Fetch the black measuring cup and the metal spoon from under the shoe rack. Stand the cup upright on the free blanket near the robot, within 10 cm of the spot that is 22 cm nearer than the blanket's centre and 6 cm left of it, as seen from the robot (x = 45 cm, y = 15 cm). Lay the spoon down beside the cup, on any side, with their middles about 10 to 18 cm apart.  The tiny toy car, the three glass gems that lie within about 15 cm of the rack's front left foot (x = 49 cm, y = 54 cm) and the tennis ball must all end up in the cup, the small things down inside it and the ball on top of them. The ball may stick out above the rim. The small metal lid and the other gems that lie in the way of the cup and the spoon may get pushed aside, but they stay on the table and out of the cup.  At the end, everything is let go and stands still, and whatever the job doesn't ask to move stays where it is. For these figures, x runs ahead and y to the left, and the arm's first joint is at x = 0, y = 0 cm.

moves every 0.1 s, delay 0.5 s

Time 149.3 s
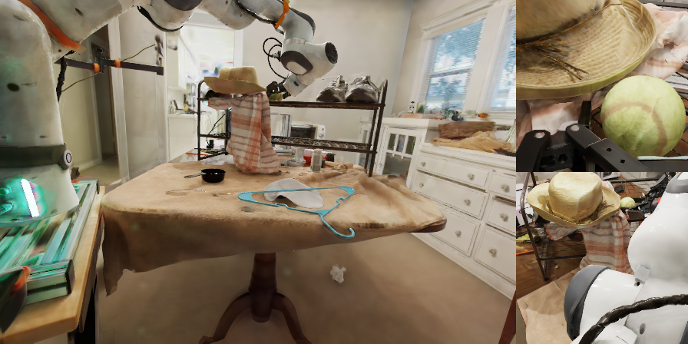C514 R522482528456534583589501546067e450437411

R502504503
R502504503
R502504503
R502504503
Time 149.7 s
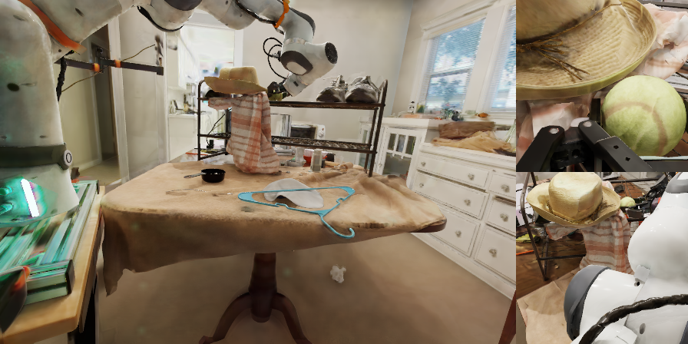C514 R522481528456534583589501546064e450437411

R502504503
R502504503
R502504503
R502504503
R502504503
R502504503
R502504503
R502504503
R502504503
R502504503
R502504503
R502504503
R502504503
R507499493
R511494484
R516487471
R521481458499502499490
R514477443497504498490
R504477431494505498490
R482479421490508497490
R462482415488511496490
R447492416486513496490
R433505417485513497490
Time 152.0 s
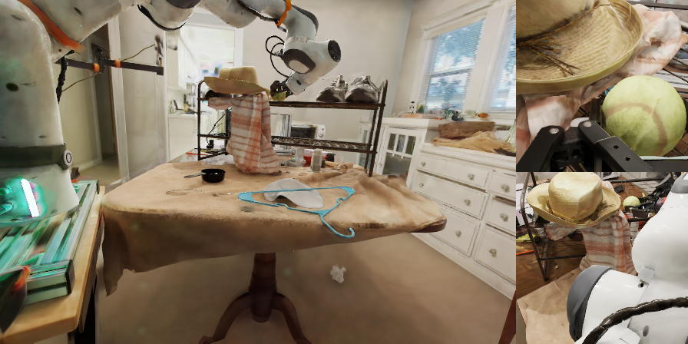C514 R529479522460534585591500542064e449434408

R421536423485512500490
R415563430485510503490
R414583439486508503490
R419583448487507501490
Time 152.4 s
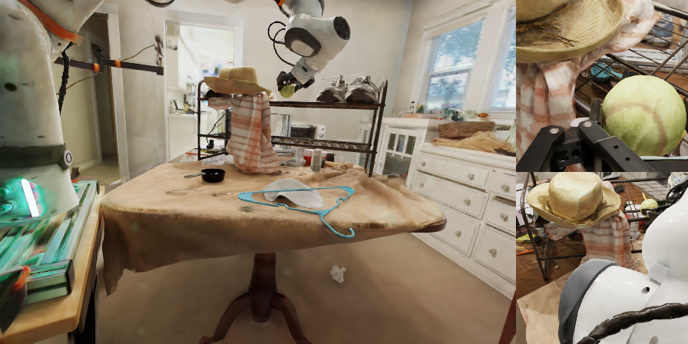C514 R532472504474542587595498530064e441420400

R425572454488506499490
R430562459489506499490
R432555464492506498490
R434552467493505498490
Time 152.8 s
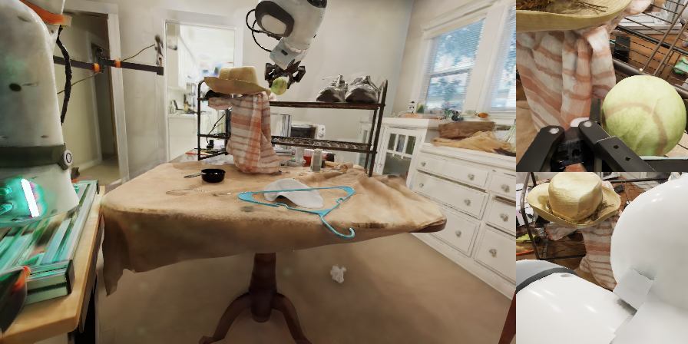C514 R518483486487554583599500515064e424404391

R433551470495504498490
R432550473496503498490
R431547478
R430545482
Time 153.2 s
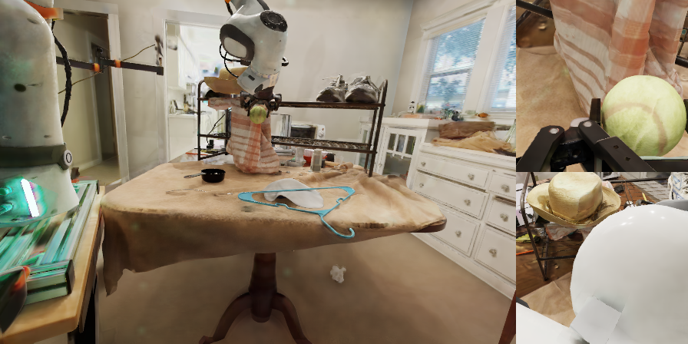C514 R501509474494566575600502506064e415399387

R443541488501497498490
R457540493502497498490
R477534499502497498490
R490532504502497499490
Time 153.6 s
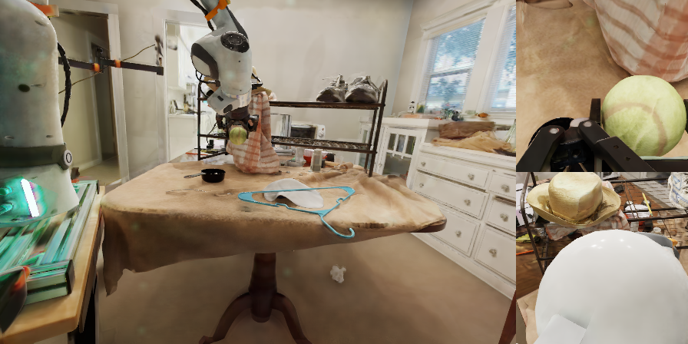C514 R483528465500571570600502499064e411398386

R497524508503497499490
R501516512504497499490
R503509516504497499490
R504504518505497498490
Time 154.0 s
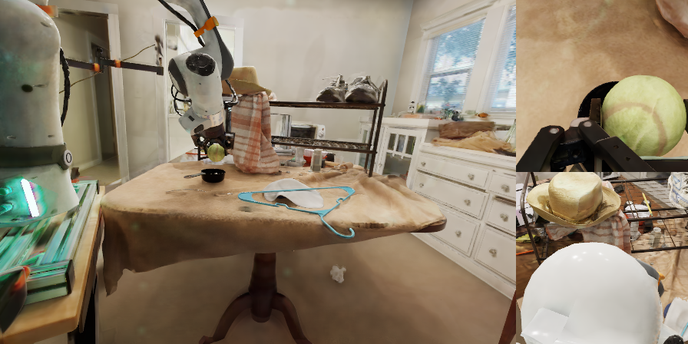C514 R468542460500572569600501498064e412399389

R502501521505497499490
R499501522505497499490
R499500524505497499490
R498499524505497499490
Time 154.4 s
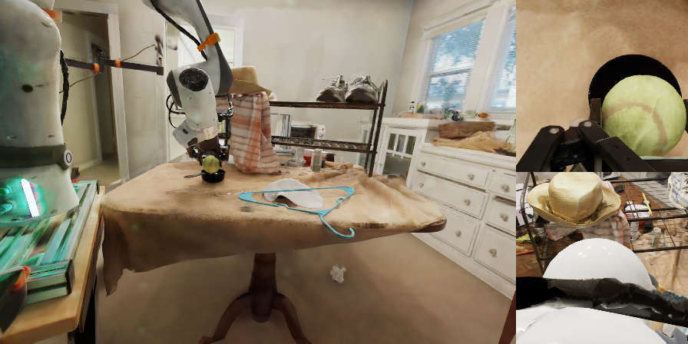C514 R467550459500574567600501498064e415401394

R500498521504497499490
R501497517504497499490
R503495515504497499490
R503495513504497499490
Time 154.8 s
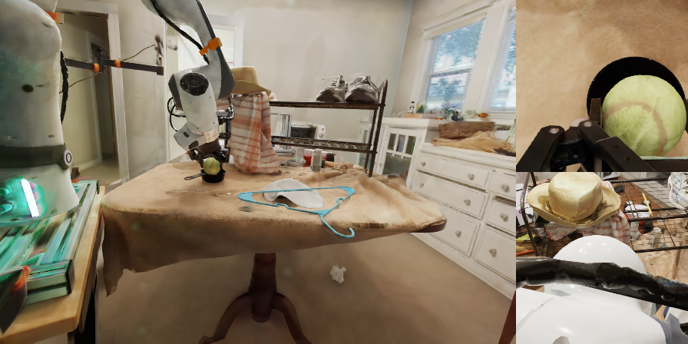C514 R466552461501573568600501498064e416402396

R503495513504497499490
R502495512504497499490
R502495511504497499490
R501496507503498499490
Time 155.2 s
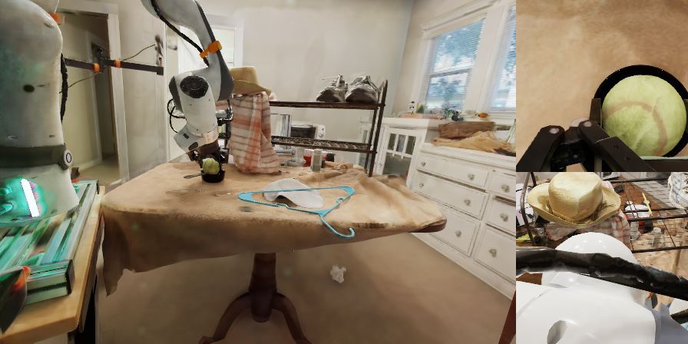C514 R466553463500573568600501499064e417403398

R500498504
hold
hold
hold
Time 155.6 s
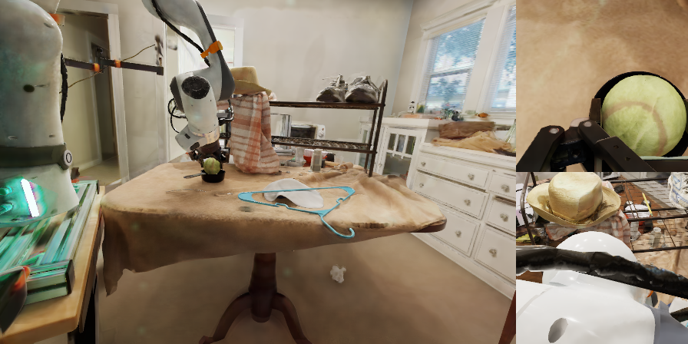C514 R466552465499572569600501500064e417403398

hold
hold
hold
hold
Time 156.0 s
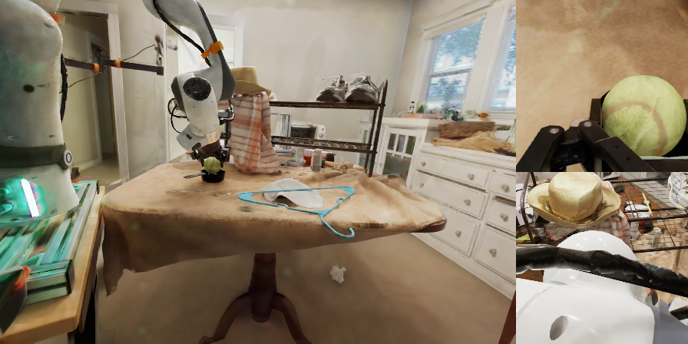C514 R466552466499571571600500501064e417403399

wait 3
R501502497
R502505496
R501505496500500500517
R501504497500500500517
R500503498500500500517
R500502499500500500511
hold
hold
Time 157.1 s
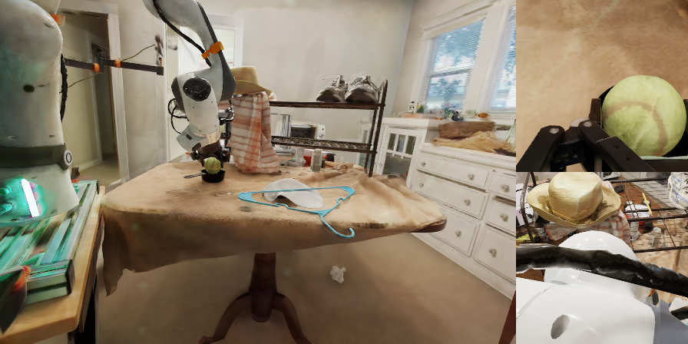C514 R466552466499571571600500501063e418404399

hold
hold
hold
hold
